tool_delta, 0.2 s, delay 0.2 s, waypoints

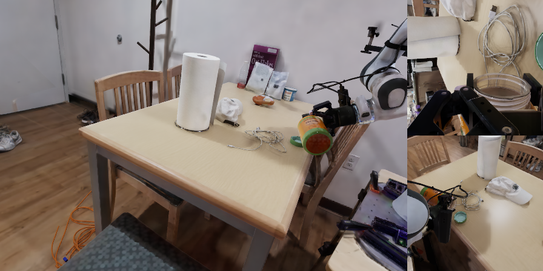R 447 304 853, -87 45 20, 45 89 -5, 63. Camera 408, 6 43 90, 99 -14 0

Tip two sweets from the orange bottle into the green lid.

R507524516493499521459
